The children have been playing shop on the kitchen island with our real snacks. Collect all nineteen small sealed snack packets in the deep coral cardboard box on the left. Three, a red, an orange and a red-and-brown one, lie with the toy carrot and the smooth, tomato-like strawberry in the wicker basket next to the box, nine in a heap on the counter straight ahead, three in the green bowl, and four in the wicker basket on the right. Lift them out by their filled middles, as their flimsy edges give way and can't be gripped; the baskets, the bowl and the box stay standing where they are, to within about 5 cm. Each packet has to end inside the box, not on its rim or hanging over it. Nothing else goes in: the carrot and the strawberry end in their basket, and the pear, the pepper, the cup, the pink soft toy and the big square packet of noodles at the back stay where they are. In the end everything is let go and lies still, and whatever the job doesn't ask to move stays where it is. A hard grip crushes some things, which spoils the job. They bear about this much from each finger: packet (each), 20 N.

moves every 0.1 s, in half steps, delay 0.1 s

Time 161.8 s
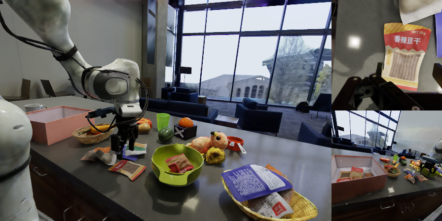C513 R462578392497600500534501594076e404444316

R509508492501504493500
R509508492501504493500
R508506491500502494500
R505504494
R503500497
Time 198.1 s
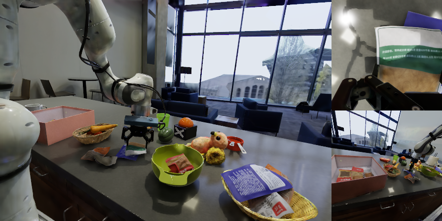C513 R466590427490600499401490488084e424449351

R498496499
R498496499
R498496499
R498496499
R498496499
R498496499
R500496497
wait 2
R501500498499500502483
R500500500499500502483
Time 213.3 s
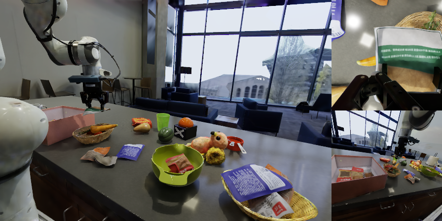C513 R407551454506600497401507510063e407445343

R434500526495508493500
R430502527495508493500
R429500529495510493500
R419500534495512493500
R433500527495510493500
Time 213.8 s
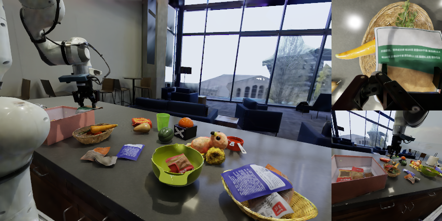C513 R394551460510599497402510515063e407447350

R430502530495510493500
R426502532495510493500
R418500536496510492500
R432502529495508493500
R429502529495508493500
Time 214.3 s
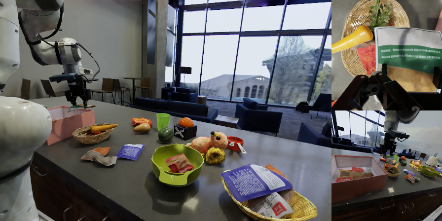C513 R380551466514599496403514519063e405451358

R426502532495510493500
R417500537496512492500
R432500529496510492500
R427506531496508492500
R425508534496510492500
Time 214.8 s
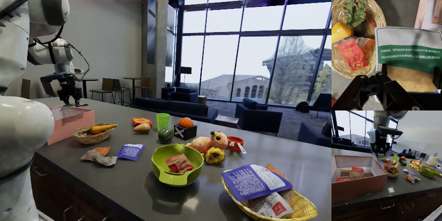C513 R368551471517598495405518524063e402456368

R415510539496510492500
R430510530497508495500
R436532527495508493500
R445550525496510492500
R444566526498510490500
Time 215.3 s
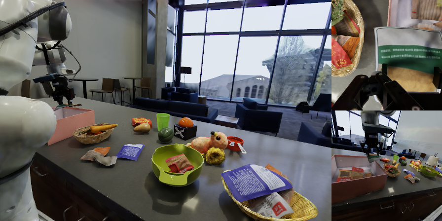C513 R356555477520598494406521529063e397463377

R456584518496508492500
R470588511497506495500
R484584507
R492570509
R494542508
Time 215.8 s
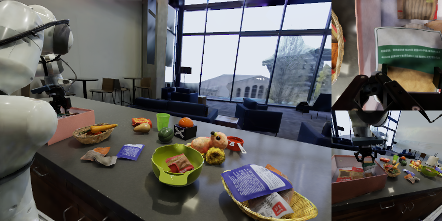C513 R351570479522597491408524531063e394471384

R493532505
R493526502
R492526501
R493528499
R494528498
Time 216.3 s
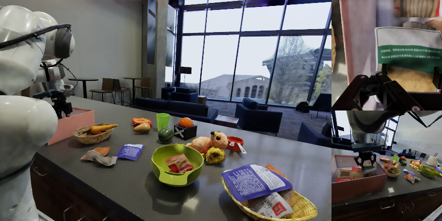C513 R350576479522597491408524532063e394473387

R494526498
R495524496
R495524496
R497520495
R497514495
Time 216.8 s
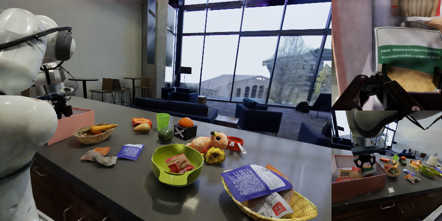C513 R350580480522597491408523532063e393475388

R497508495
R497506495
R497504495
R497504495
R498504493
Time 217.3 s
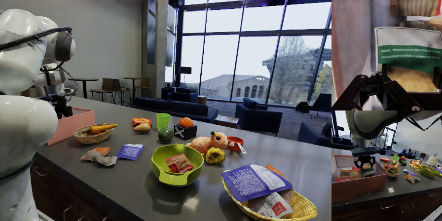C513 R350581480522597491408524532063e393475388

R501502493
R502500494
R504498495
R505496497
R505494497
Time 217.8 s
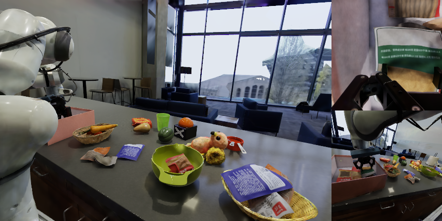C513 R350582480523597492408524532063e392475388

R503494497
R503494497
R500496497
hold
hold
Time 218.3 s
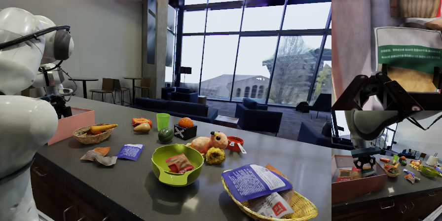C513 R350581479523597492408524532063e392475387

hold
hold
R499500502500500500516
R499500502500500500516
R496490502500500500514
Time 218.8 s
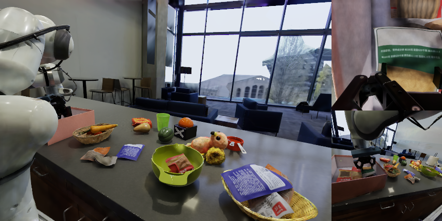C513 R350581479523597492408524532074e392474387

R495482503500500500505
R497456500
R501432498
R513398490497500500505
R525372479496500502505
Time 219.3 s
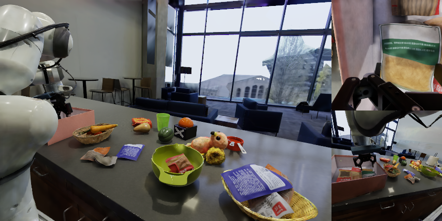C513 R351574480524597494409524533080e393471384

R556374464493496505500
R585388446492494509500
R599430434492492509500
R602466429492492509500
R592490428494490510500
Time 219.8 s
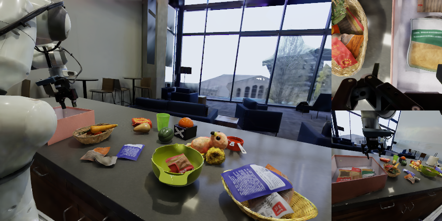C513 R365554475523597494408523532084e398460374

R560504441497492510500
R558506444497492510500
R561504446498492512500
R569502446498490512500
R559498455498492512500
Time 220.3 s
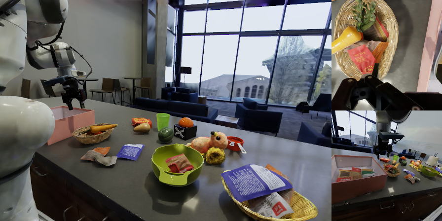C513 R380555467520598494407521529084e404453363

R561498455499492510500
R563496453499492510500
R570498451501490511500
R555498460501492511500
R557496459501492511500
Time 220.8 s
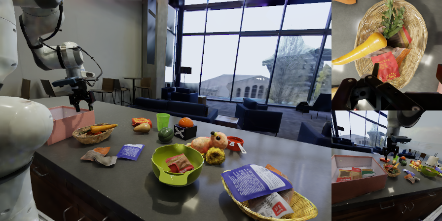C513 R394556459517598495405518527084e406448353

R560496459501492511500
R567496457501490511500
R554496464501492511500
R556496464501492511500
R556496464501492511500
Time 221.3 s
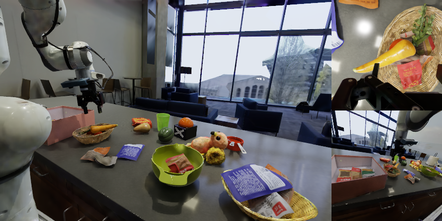C513 R407556452514599495404515525084e408446345

R566496462501490511500
R551494470502492510500
R554494470502492510500
R557494469504490511500
R566494464504490511500
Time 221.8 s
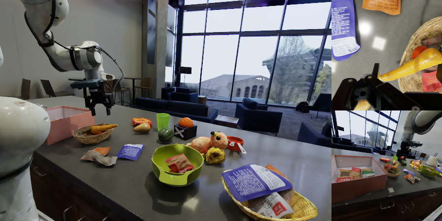C513 R421557445512599495403512523084e408444338

R554494473502492510500
R556494471504492508500
R557494472505490509500
R565496469504490511500
R555494475504492511500
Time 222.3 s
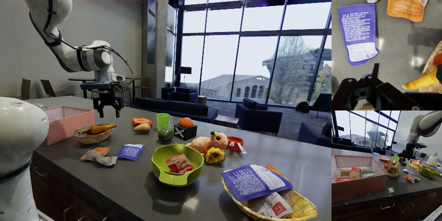C513 R434557438509600496403509520084e409444333

R557498475505492509500
R559504476505490509500
R567510473505490509500
R554508480504490508500
R548524483504492508500
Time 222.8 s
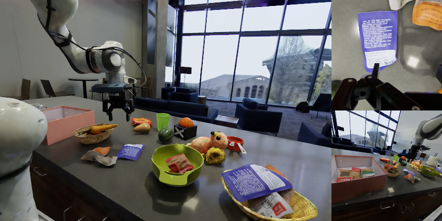C513 R448559431506600497402506518084e411444330

R544540488504490508500
R544552488505490509500
R539548494504492508500
R530550502504494508500
R521546510502494507500
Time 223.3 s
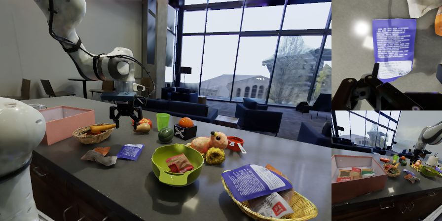C513 R456567426503600499401503516084e413444331

R513544513503494505500
R511540515502494504500
R511534515502494504500
R510526516502494504500
R510522516503496505500
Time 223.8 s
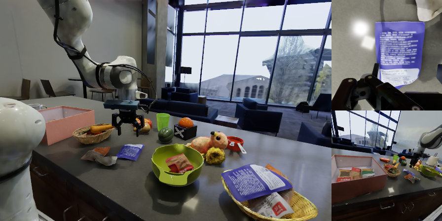C513 R457574425502600499401502515084e415444335

R510520516503496505500
R510520516502496504500
R511520515502496504500
R508514515502496504500
R507510516502496504500
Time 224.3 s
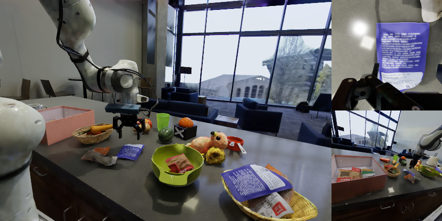C513 R458577425501600499401502514084e416445337

R506504518502496504500
R506502518
R506500518
R506500518
R506500518
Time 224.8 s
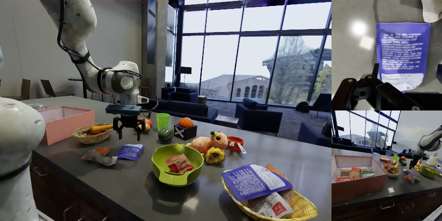C513 R458578425500600499401500514084e416445338

R506500515
R504500514
R501500508
R499500504
hold
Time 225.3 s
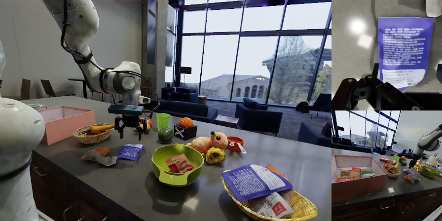C513 R460578427500600500401500513084e417445340

R497498497
R497498497
R497498497
R498498496
R498498496
R498498496
R498498496
R498498496
R498498496
R497496497
R498496499
R498496499
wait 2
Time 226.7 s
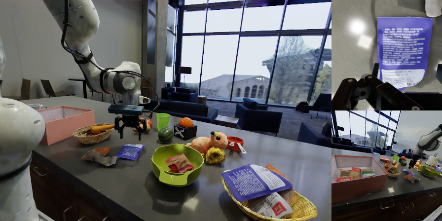C513 R459578427500600500401500513084e417445340

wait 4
R500508500
R502514501
R500520503
R502524504
R502528504
R502532507
